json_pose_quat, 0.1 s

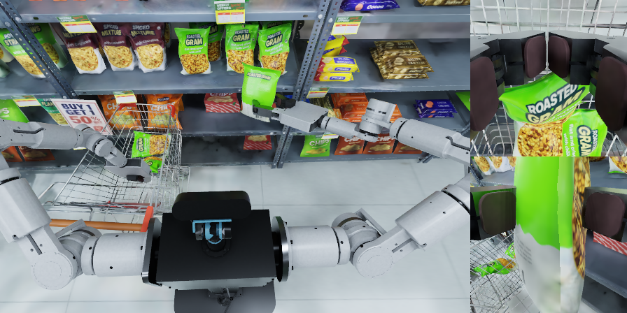R 601 -164 116, 62 74 -26, 65 -67 -35, 24. L 446 396 -287, 19 -1 -98, 8 100 0, 16. Camera -146 -30 928, 51 -3 -86, -4 -100 1
{"right": {"position": [0.601, -0.164, 0.116], "rotation": [0.355, -0.770, -0.197, -0.493], "gripper": 0.024}, "left": {"position": [0.446, 0.396, -0.287], "rotation": [0.094, 0.042, 0.995, -0.003], "gripper": 0.016}}

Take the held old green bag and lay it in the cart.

{"right": {"gripper": 0.014}, "left": {"position": [0.468, 0.394, -0.266], "rotation": [0.104, 0.042, 0.994, -0.007], "gripper": 0.015}}
